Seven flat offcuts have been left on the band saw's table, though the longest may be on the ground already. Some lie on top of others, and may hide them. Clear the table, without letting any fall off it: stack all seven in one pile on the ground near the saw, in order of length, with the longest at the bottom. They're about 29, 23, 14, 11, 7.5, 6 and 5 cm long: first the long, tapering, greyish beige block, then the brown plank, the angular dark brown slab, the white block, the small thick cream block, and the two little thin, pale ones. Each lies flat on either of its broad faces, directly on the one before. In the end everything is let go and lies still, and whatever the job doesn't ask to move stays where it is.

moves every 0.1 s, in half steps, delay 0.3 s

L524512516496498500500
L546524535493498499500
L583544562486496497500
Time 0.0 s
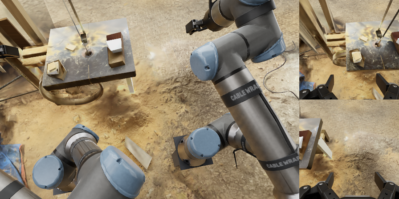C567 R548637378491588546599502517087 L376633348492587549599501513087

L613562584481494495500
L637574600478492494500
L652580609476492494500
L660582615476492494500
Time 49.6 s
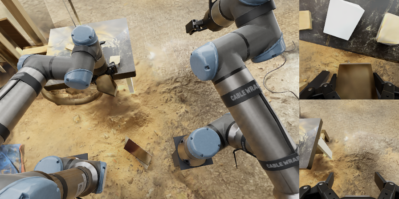C567 R548637378491588546599502517087 L447696355497600505592501538077

L535714415504526505490
L529716415503526503490
L526718414503526503490
L524718415503526503490
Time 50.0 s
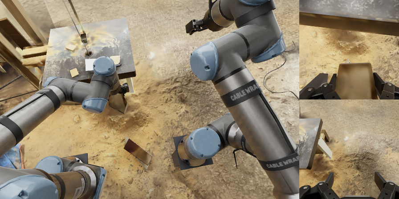C567 R548637378491588546599502517087 L456719344496600507596502528077

L524718415504526505490
L524718415504526505490
L524718415504526505490
L522718416506526504490
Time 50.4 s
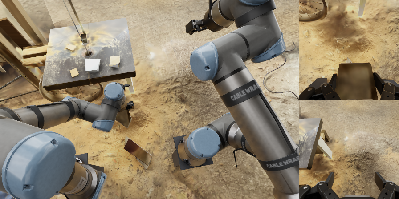C567 R548637378491588546599502517087 L460746334495599509598503517078

L522718414505526502490
L522718414505526502490
L522718414503526503490
L523720418504526505490
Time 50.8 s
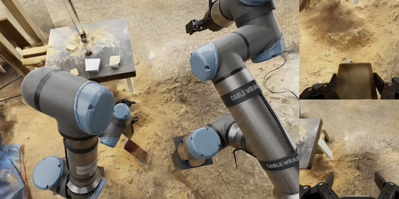C567 R548637378491588546599502517087 L463773325494599512600505507078

L523720418504526505490
L523722418504526505490
L521702423505522502490
L519682430505520502490
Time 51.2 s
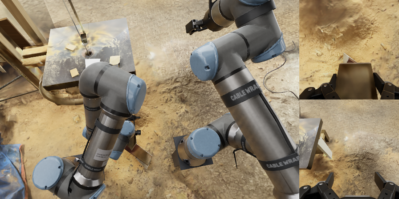C567 R548637378491588546599502517087 L466799315494599514600507496078

L512630450503514501490
L508584467503510501490
L504546483
L503522492
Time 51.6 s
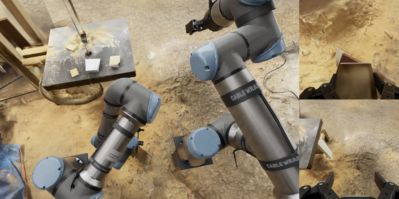C567 R548637378491588546599502517087 L468824306494599516599508486078

L503510497
L502504499
hold
hold
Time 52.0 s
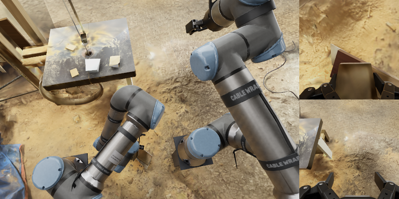C567 R548637378491588546599502517087 L469831302494598517598509483078

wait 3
L523510497
L545524495500498500490
L552540494
L550552495
L533556497
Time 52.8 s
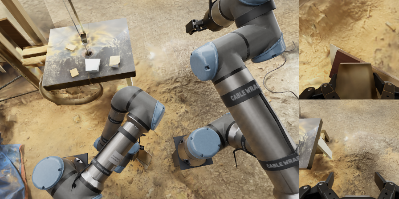C567 R548637378491588546599502517087 L470832302494598517598509483078

L517560495
L505554496
L501546497
L499532498
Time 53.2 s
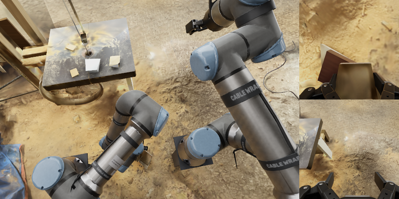C567 R548637378491588546599502517087 L476838302494598517598509484078

L499522498
L499514498498500501514
L497508499498500501510
L497506499498500501510
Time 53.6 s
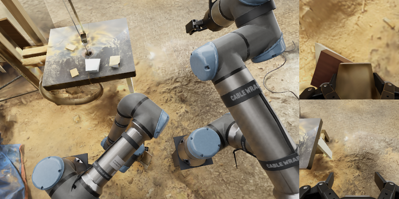C567 R548637378491588546599502517087 L476843302494598517598509484078

L497504499500500500510
L499502498500500500510
hold
hold
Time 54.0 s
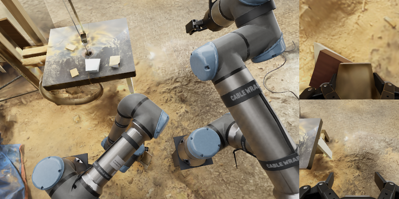C567 R548637378491588546599502517087 L476844302494598517598509484082

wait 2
L502468495
L504434490
L504396490
L503368490
L492342507497498499500
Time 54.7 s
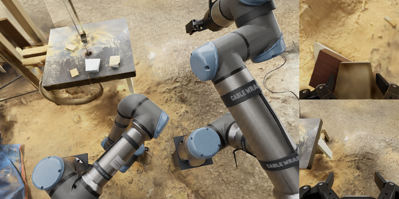C567 R548637378491588546599502517087 L476844301494598517598509484087

L482324525497496499500
L469308547497494497500
L461298563497492497500
L454292574496492495500
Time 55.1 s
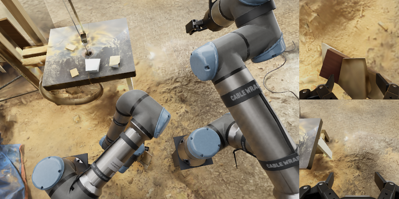C567 R548637378491588546599502517087 L476829301494598517598509484087

L450288580496492495500
L447288584496492495500
L445288584496492495500
L445288584496492495500
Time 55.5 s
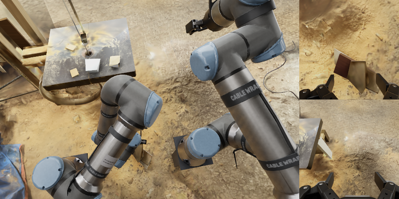C567 R548637378491588546599502517087 L473806308495599515599507487087

L445288584496492495500
L445288582496492495500
L445286582496492495500
L445286582496492495500
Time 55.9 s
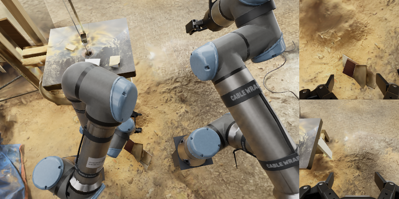C567 R548637378491588546599502517087 L467780319496599514599505490087

L445284584496492495500
L445284584496492495500
L445284584496492495500
L444284587497492497500
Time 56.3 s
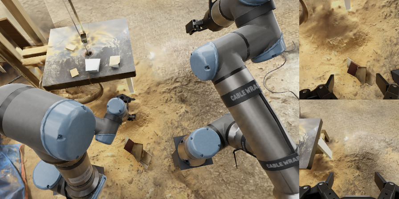C567 R548637378491588546599502517087 L461754329498599512600503493087

L441286590497492497500
L435292597497492497500
L430298606496492495500
L419312616496492495500
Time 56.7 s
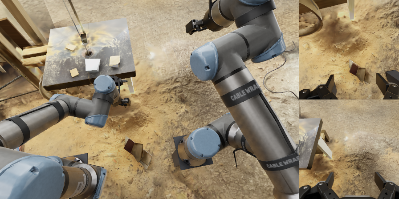C567 R548637378491588546599502517087 L455729340499600510600501497087

L411322626496492495500
L399340640496492495500
L392356649496492495500
L393384642496492495500
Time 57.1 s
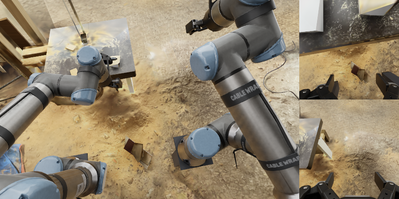C567 R548637378491588546599502517087 L447705353501600508600499500087

L400408633496492495500
L427438596497494497500
L450462563
L470480533
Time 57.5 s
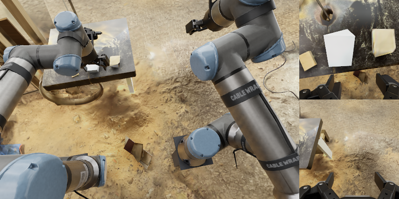C567 R548637378491588546599502517087 L435687371502600507600497503087

L485490517
L492496507
L496498501
hold
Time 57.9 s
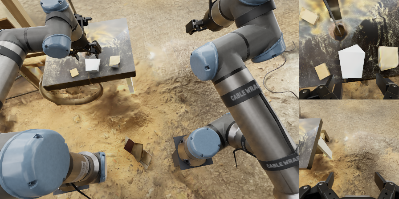C567 R548637378491588546599502517087 L428682380503600506600497505087

hold
L503502497
L503502497
L503502497
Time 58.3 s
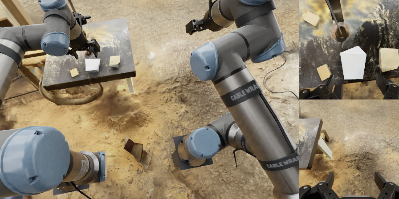C567 R548637378491588546599502517087 L427681381503600505600496506087

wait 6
L499526503
L500554504501500497500
L500574506
L502586506
L500586506
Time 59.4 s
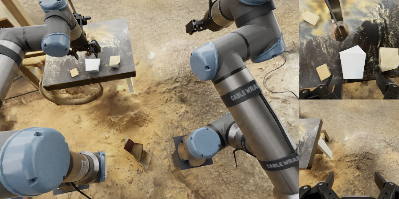C567 R548637378491588546599502517087 L427682380503600506600496506087

L502586506
L501576504
L501568504
L501548502
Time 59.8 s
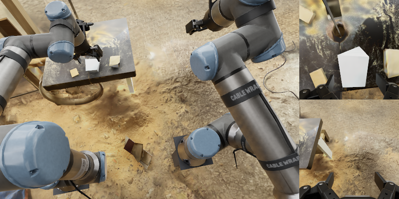C567 R548637378491588546599502517087 L427691381504600506600496505087

L501532502
L501520502
L500510500
L500506500
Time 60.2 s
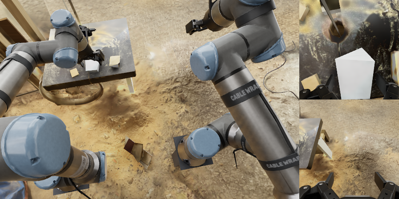C567 R548637378491588546599502517087 L427699382504600506600495506087

L500504500
hold
hold
hold
